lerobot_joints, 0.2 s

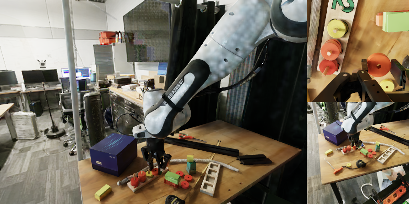R joints 3 18 4 -126 -1 144 -94, 554 70 102, 1 0 -100, -98 -20 -1, 35. Camera 136 456 551, 71 -65 -26, -68 -73 -3
{"j1.pos": 3.2, "j2.pos": 18.2, "j3.pos": 3.9, "j4.pos": -125.9, "j5.pos": -1.0, "j6.pos": 144.2, "j7.pos": -93.9, "grip.pos": 43}

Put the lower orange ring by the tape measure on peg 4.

{"j1.pos": 5.6, "j2.pos": 28.8, "j3.pos": 1.9, "j4.pos": -110.6, "j5.pos": 0.0, "j6.pos": 139.3, "j7.pos": -82.1, "grip.pos": 26}
